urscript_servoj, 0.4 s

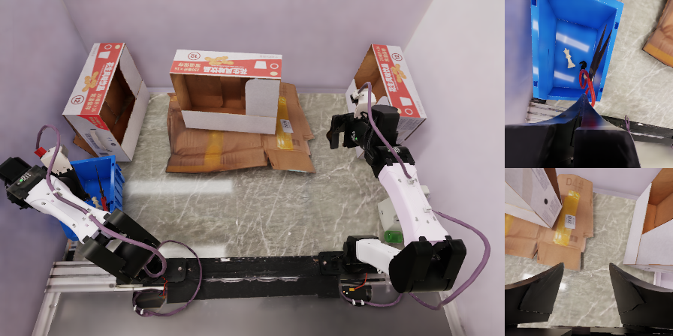R joints 0 64 56 -23 -11 -5, 343 -279 238, 85 19 -48, 21 -98 0, 83. L joints 56 69 62 -62 26 29, 181 471 172, 54 4 -84, 32 -93 17, 0. Camera -191 45 943, 50 -6 -86, -5 -100 4
servoj([0.0034, 1.1175, 0.9716, -0.3991, -0.1935, -0.0923]) # right
rq_move(0) # right
servoj([0.9749, 1.2117, 1.0903, -1.0813, 0.4484, 0.5064]) # left
rq_move(255) # left

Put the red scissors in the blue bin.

servoj([0.9769, 1.2409, 1.1453, -1.0325, 0.4666, 0.5075]) # left
